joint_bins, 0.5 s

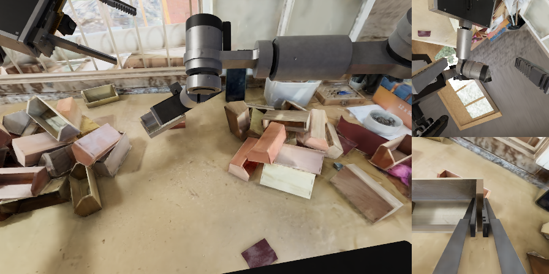R joints 20 101 -6 -69 63 72 60, 639 0 113, 76 14 -63, 35 -91 23, 6. L joints -25 71 -21 -50 -147 84 -98, 516 83 354, -15 -91 -39, 76 -36 55, 91. Torso joints 648. Base. Head -9 43. Camera 143 -7 446, 73 -10 -68, -15 -99 -1

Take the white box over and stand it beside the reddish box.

122 151 124 165 157 147 184 0 128 128 128 128 128 128 128 255 128 128 128 128 128 128
